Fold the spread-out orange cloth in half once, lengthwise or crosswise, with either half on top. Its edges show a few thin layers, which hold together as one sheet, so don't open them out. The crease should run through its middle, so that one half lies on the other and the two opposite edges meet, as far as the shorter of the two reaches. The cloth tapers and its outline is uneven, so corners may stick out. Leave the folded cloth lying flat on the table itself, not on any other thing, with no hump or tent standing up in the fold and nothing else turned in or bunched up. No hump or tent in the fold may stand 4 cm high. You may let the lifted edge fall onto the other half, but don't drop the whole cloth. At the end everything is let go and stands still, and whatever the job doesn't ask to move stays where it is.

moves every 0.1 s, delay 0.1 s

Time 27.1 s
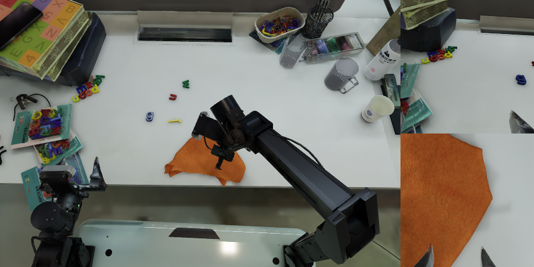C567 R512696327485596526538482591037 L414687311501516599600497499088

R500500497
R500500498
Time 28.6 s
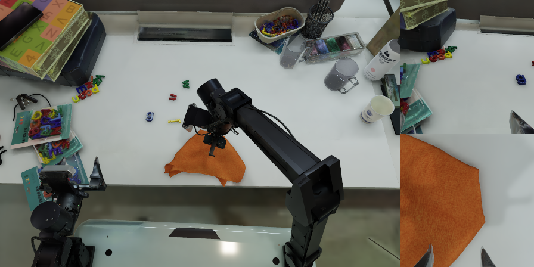C567 R506701337491599513528490596037 L414687311501516599600497499088

R498517509492494494500
R498516508493494495500
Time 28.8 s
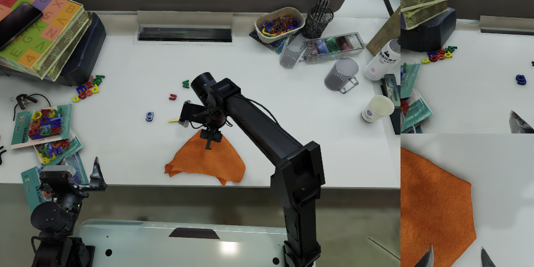C567 R505705340495600507524495597037 L414687311501516599600497499088

R497519508493495495500
R499516505494496496500
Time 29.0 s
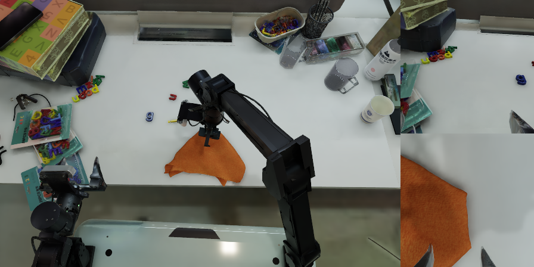C567 R504708343498600503520498598037 L414687311501516599600497499088

R500508501496498497500
R502507499
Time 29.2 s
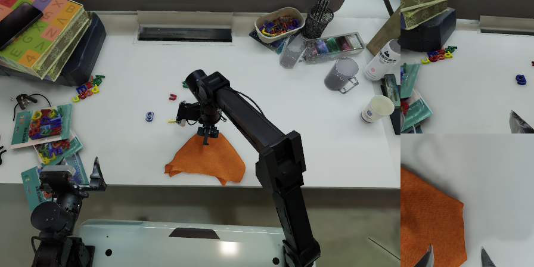C567 R503711344500600499518501598037 L414687311501516599600497499088

R502508499
R502510499
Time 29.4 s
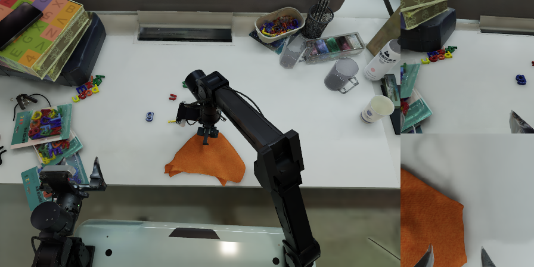C567 R504712343501600498518502598037 L414687311501516599600497499088

R501509500
R501508500
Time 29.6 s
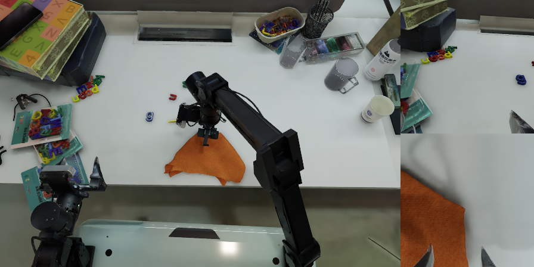C567 R504714343501600498518502598037 L414687311501516599600497499088

R501508500
R501509500
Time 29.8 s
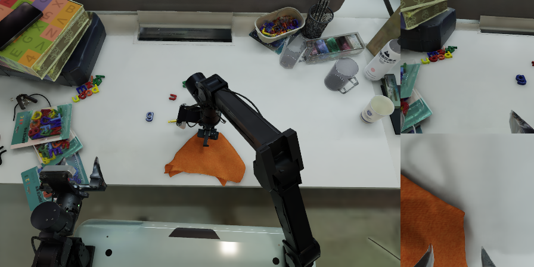C567 R504715343501600498518502598037 L414687311501516599600497499088

R501506500500499500463
R501503500500500500463
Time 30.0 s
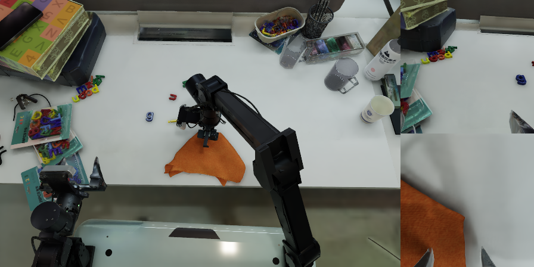C567 R504716343500600498517502598030 L414687311501516599600497499088

R501501500500500500478
R501502498499500499492
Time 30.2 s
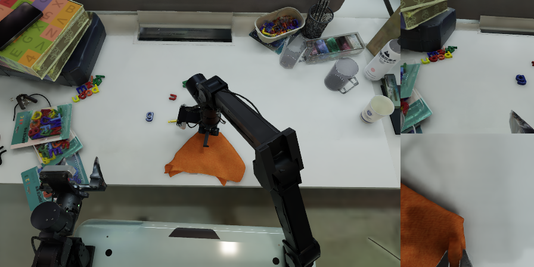C567 R503716344500600499517501598009 L414687311501516599600497499088

R501502498499500499493
R501501498500500499493
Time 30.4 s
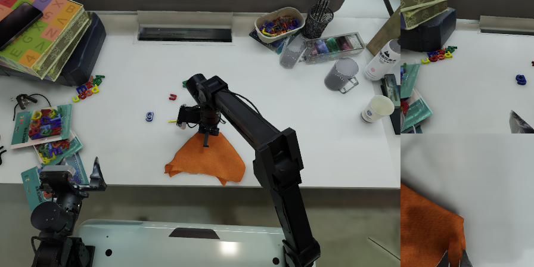C567 R503716344500600499517501598009 L414687311501516599600497499088

R501501498
hold
hold
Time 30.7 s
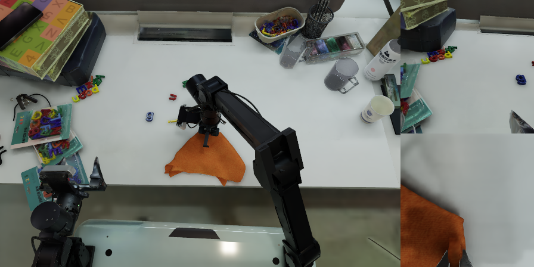C567 R504717344500600499517501598009 L414687311501516599600497499088

hold
hold
hold
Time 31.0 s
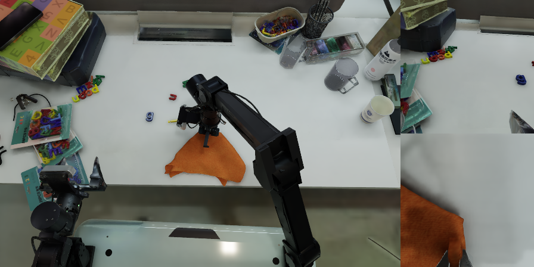C567 R504717344500600498517501598009 L414687311501516599600497499088

R502491504507500498493
R503481507514500497493
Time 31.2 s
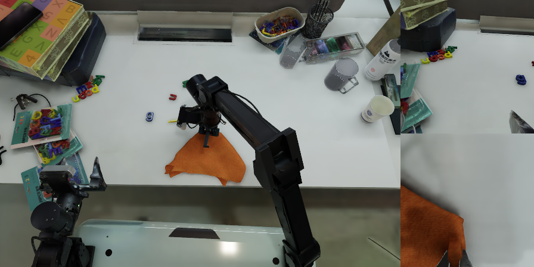C567 R504716343501600500517500599009 L414687311501516599600497499088

R500472505520501496493
R495466503523502498493
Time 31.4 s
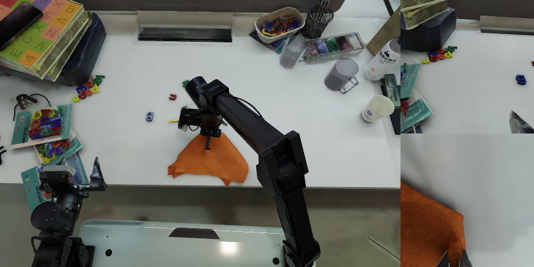C567 R506713343505600507516492598009 L414687311501516599600497499088

R492467496523502498493
R492470491524503497493
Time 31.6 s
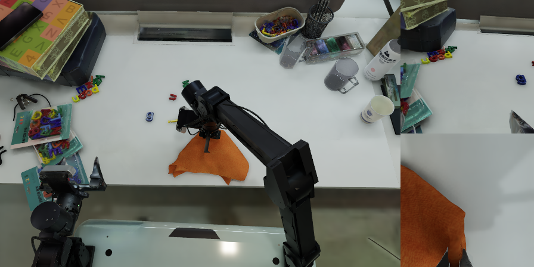C567 R505706341507597524516475596009 L414687311501516599600497499088

R490474485523504497493
R489477481523505498493
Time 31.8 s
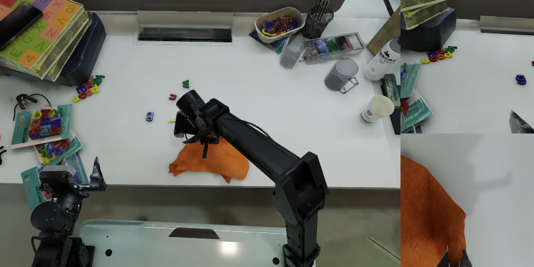C567 R504702337511592537515462591009 L414687311501516599600497499088

R488483478521506498493
R488487476521506498493
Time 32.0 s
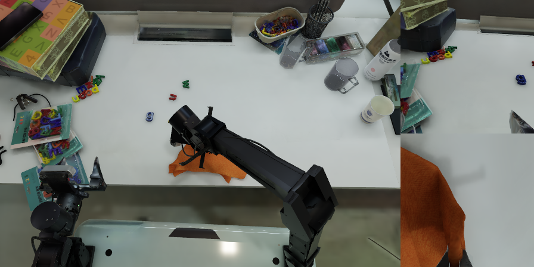C567 R502699331514587548515451586009 L414687311501516599600497499088

R488493475518506499493
R488496475516506499493
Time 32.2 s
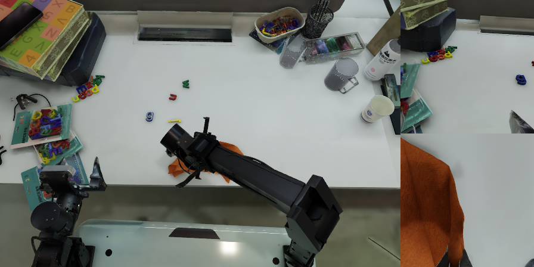C567 R500699325517581556515442580009 L414687311501516599600497499088

R489502476514506500493
R491506476512506500493
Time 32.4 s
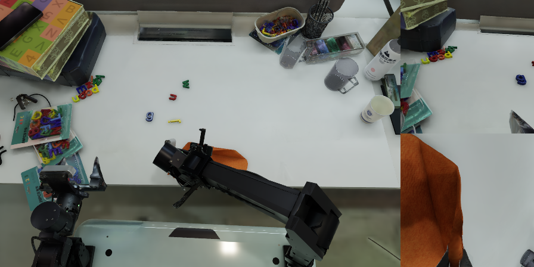C567 R498699320519576562516435574009 L414687311501516599600497499088

R492510478509506501493
R493512482507505501493
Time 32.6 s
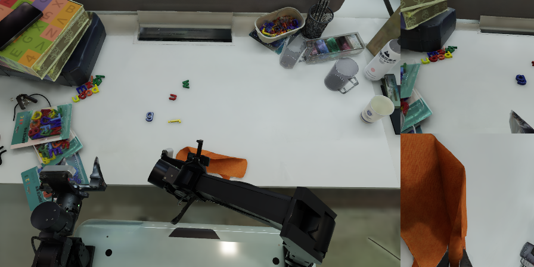C567 R497702314521573565517431571009 L414687311501516599600497499088

R495508490505504501493
R496507494503503501493
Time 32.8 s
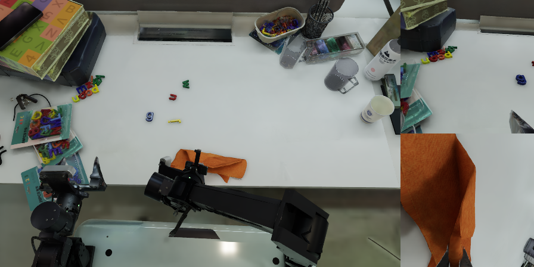C567 R496704311523571566518430569009 L414687311501516599600497499088

R496507495503502501493
R496507494503502501493
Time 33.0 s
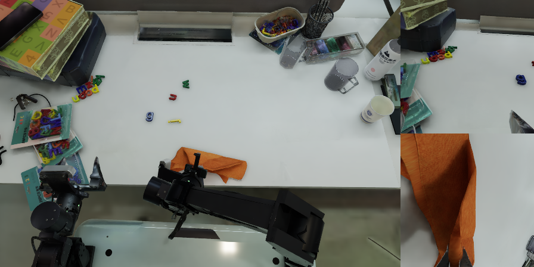C567 R496706310524571566519430569009 L414687311501516599600497499088

R496506496502502501493
R497504498502501501493
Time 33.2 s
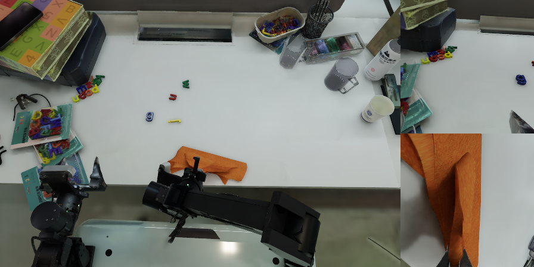C567 R495707308524571566520430568009 L414687311501516599600497499088

R498504499
R497505499
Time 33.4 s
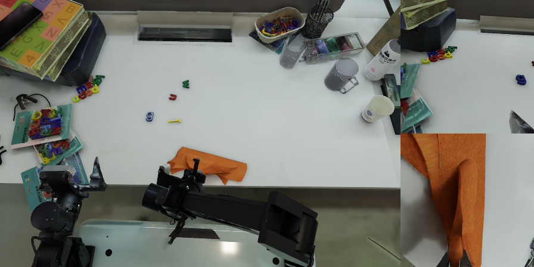C567 R496708308524571566519430569009 L414687311501516599600497499088

R496505500503501502493
R496505500503501502493
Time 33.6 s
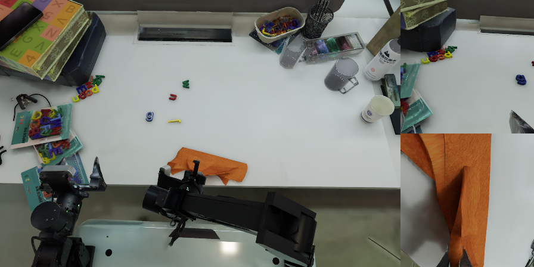C567 R496709307524571566519430569009 L414687311501516599600497499088

R496502501502501502493
R497500503
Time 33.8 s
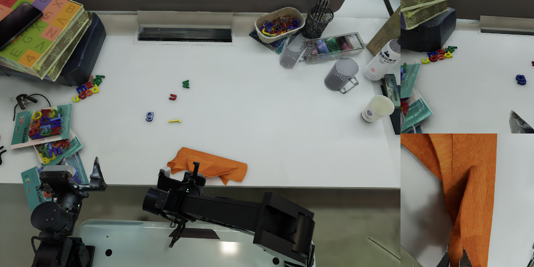C567 R495711306524571566520430568009 L414687311501516599600497499088

R497498503
R497498502
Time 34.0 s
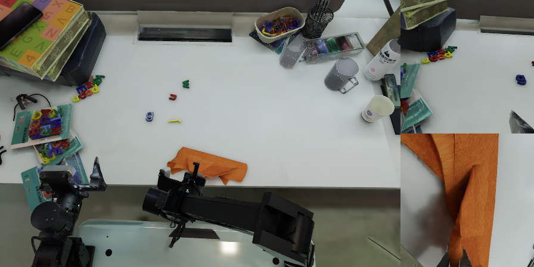C567 R495711306524571566520430568009 L414687311501516599600497499088

R497499502
R497498503
R497498502
R498499502
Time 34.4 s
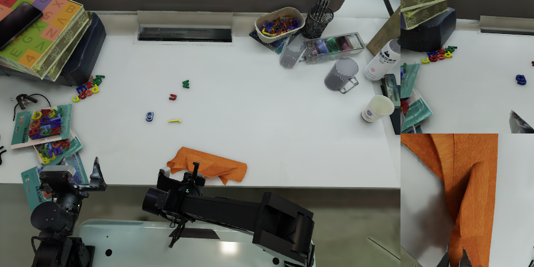C567 R495711307524571567521429568009 L414687311501516599600497499088

hold
hold
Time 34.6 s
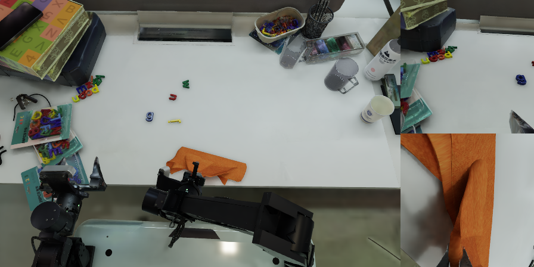C567 R495711307523570567521429567009 L414687311501516599600497499088

R500499500501500500519
R500499500501500500519
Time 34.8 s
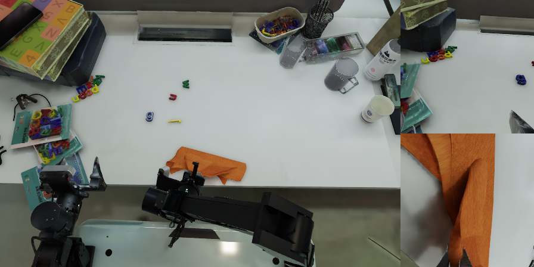C567 R495710307523570567521429567012 L414687311501516599600497499088

R500500500500500500513
hold
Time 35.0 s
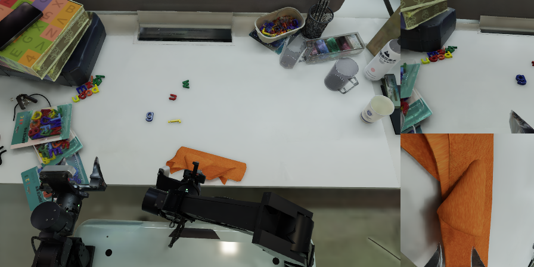C567 R495710307523570568521428567025 L414687311501516599600497499088

hold
hold
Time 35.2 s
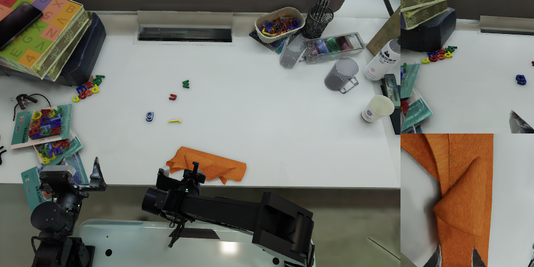C567 R495710307523570568521428567025 L414687311501516599600497499088

hold
R500493497500500500511
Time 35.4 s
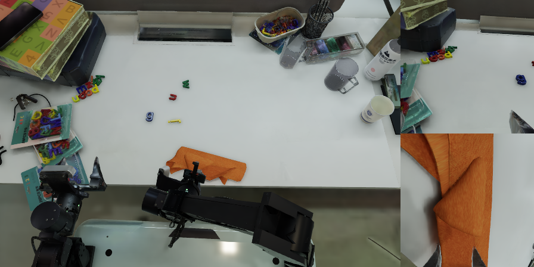C567 R495710307523570568521428567025 L414687311501516599600497499088

R499485495500500500511
R499467494500500500525
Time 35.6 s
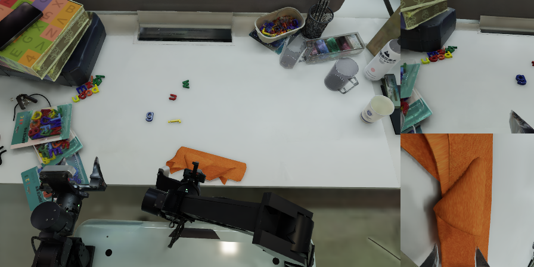C567 R494708306523570568521428567035 L414687311501516599600497499088

R500454495500501500520
R502445496500501499526
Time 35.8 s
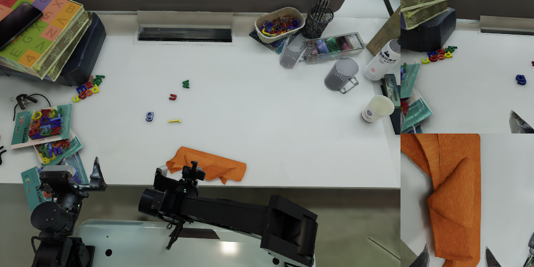C567 R493702306523570568521428566049 L414687311501516599600497499088

R504443497499500498517
R505464498499500498509
